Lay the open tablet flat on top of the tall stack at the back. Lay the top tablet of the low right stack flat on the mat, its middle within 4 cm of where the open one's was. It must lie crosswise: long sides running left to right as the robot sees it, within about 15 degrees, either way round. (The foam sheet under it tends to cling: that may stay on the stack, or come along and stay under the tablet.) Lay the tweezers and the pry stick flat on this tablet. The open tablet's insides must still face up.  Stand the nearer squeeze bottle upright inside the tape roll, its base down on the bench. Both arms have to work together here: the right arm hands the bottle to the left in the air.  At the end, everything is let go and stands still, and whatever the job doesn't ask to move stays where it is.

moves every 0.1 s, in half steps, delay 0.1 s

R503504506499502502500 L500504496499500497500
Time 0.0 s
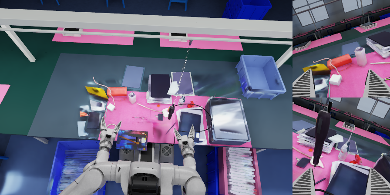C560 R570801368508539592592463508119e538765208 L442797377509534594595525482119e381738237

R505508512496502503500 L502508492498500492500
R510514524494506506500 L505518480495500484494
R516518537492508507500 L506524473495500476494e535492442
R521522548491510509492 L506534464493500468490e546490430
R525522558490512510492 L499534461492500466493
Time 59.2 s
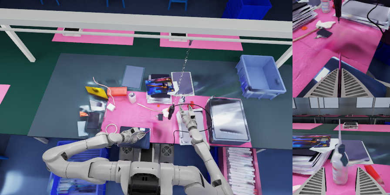C560 R581821421494536593599494509068e601786256 L498837360563571530546496412003e375738303

L469514478497506501497
L474526460493504501497
L482532454490502501497
L488528464491502500497e493528467
L490516485e493540464
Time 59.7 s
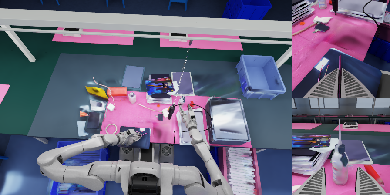C560 R581821421494536593599494509068e601786256 L492839357564572527542496410003e374732297

L490514490
L494508494
L496510495e498536476
L496510500e499546469
L499504502
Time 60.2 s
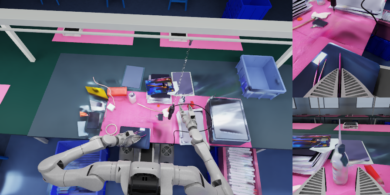C560 R581821421494536593599494509069e601786256 L490842355564572526542495409003e373739290

L502502501
L500506500e503534479
L498502503e503532479
L502496501
hold
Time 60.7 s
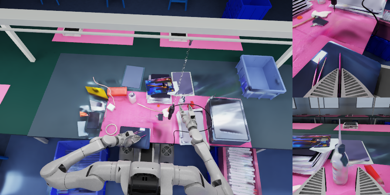C560 R581821421494536593599494509069e601786256 L490843355565572526543495410003e373745286

hold
hold
hold
hold
R499502511 L500500500500502500514
R495506520 L500500500500502500507
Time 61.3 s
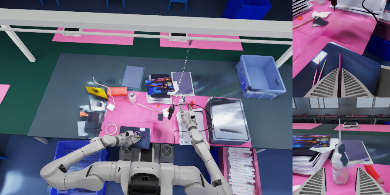C560 R581822422494536593599494509069e601787258 L490843355565572526542494409005e373746285

R494510540 L500500504502500501514e503522486
R494514556 L500498504502500501509e505528482
R496510560 L503492499498500499509
R499506559 L500490500500500500505
R499506552 L501484498
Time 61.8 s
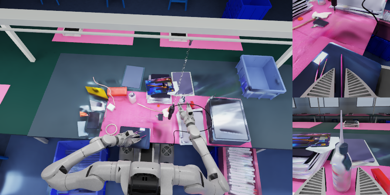C560 R579826432494536593599494509069e599790266 L490842356564572526542495409021e374748284

R500504546 L501480494
R500500530503500499460 L500478496e502518480
R498496515503500499460 L499478493e505520480
R498496508500500500460 L498482499
R497494505500500500460 L501490498
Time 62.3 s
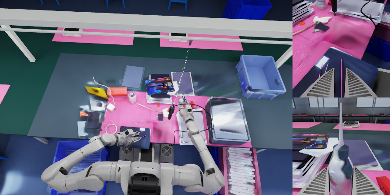C560 R579828439494536593599494509051e596792272 L490836356564572526542496409022e374749282

R498496503500500500460 L501496494
R497496501500500500460
R497484501
R499472502
R503464502
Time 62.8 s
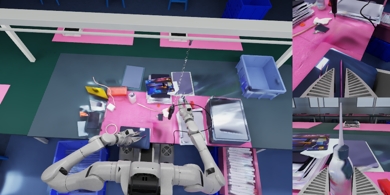C560 R578826439494536593599494509051e596792273 L490835355565572526542495409022e374749281

R503466499
R501472498e498500499
R499482497e497502498
R497488496
R501490498
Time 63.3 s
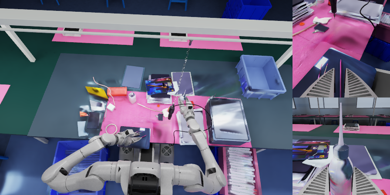C560 R578818439494535593599494509051e597792274 L490835355564572526542495409022e374750281

R503492499 Le503510495
R503492499 Le503510495
R503488499
R501488498
R501488498
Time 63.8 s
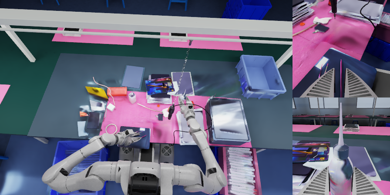C560 R578816439494536593599494509051e598791274 L490835355564572526542495409022e374750280

R501494498
hold
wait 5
R498500495 L499498502502498497500
R496498486500498500490 L500496504503496495500
R490498469500494500490 L501490503507492488511
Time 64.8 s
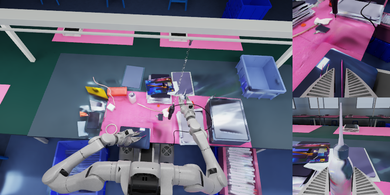C560 R579814438494536593599494509051e599790271 L490835355565571527543495410022e374751276

R483500456500492500490 L498484512512488482511
R477500443500492500490 L499486502512486475517
R473500434500492500490 L497480505516484472513
R470502431499490502490 L494478506516482472517
R471502429499490502490 L493478508517482470512
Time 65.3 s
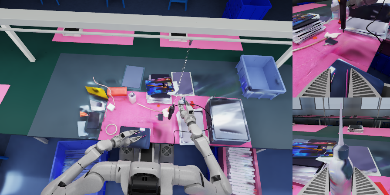C560 R574813424487535593599493516051e602786260 L490829359573551545553498415048e377754259

R471502429499490502490 L493478512518482471517
R471504429500490500490 L489476515518482471513
R473504430498490499490e491478433 L488476516516484475514
R474502428498490499490e489478434 L488478516515486481509
R476504429498492499490 L490484513511488488508
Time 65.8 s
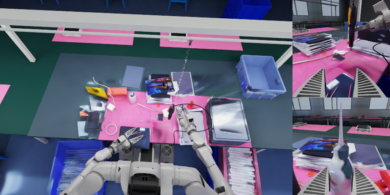C560 R568811409480535592597494523051e603781246 L491824362576528559562496422069e384759247

R476502429500492500490 L490488510508492490500
R476500429500490500490 L492492507505496496500
R476500429500490500490 L494496503
R474500433500490500490 L497498501
R472500436500490500490 L497498501
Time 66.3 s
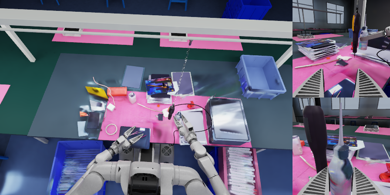C560 R562810392473535590595494531051e601773231 L490823363575521563565496424074e386762245

R461502451500488500490 L495498502
R452502464500486500490 L495498502
R441500478500484500490 L495500502
R430502486500482500490e503508511
R428500494501482498490e504516521
